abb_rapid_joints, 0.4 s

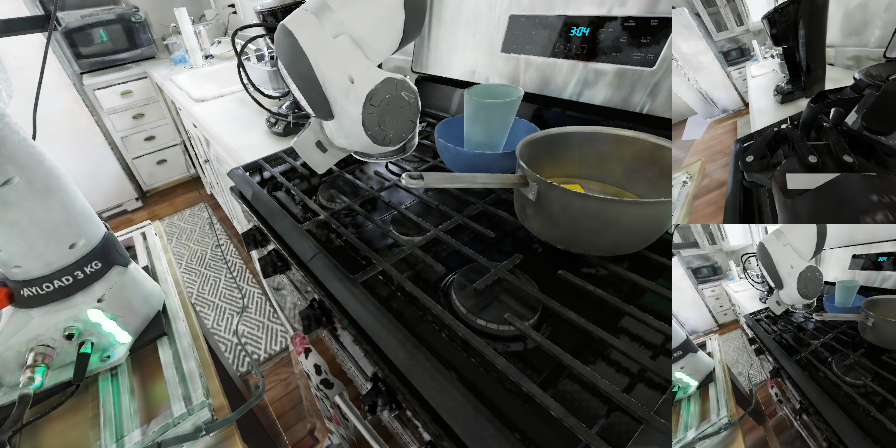R joints 2 13 -19 -145 82 102 38, 448 105 121, 24 92 -32, 92 -32 -23, 38. Camera 152 -463 356, 36 70 -61, 83 -54 -13
MoveAbsJ [2.0,12.6,-18.9,-144.8,81.8,102.5,38.1], vmax, fine, tool0;
g_MoveTo 37.7;

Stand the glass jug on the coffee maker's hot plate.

MoveAbsJ [1.7,12.7,-18.8,-144.7,81.7,102.3,38.2], vmax, fine, tool0;
g_MoveTo 37.4;
